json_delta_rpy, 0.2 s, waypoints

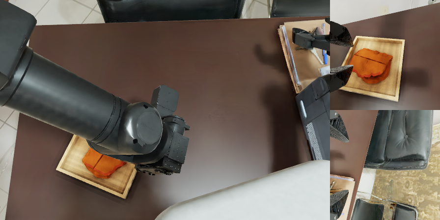R 595 -327 196, 77 24 -59, 30 -96 0, 92. L 287 183 130, 15 51 -85, -25 -81 -53, 36. Camera 146 64 831, 33 -1 -94, -4 -100 0

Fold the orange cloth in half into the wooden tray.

{"left": {"position": {"x": -3.8, "y": 2.7, "z": 14.4}, "rotation": {"roll": -2.9, "pitch": 0.5, "yaw": -0.4}, "grip": 0.40}}
